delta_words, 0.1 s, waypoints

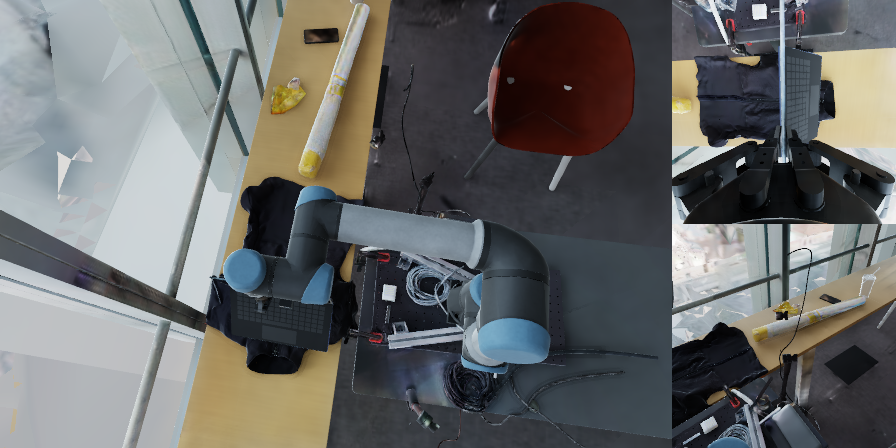R -156 1050 212, 2 100 9, -17 9 -98, 5. Camera 1513, 0 94 34, 100 0 0

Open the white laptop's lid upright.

R left 16 near 103 tipaway 4 close 5
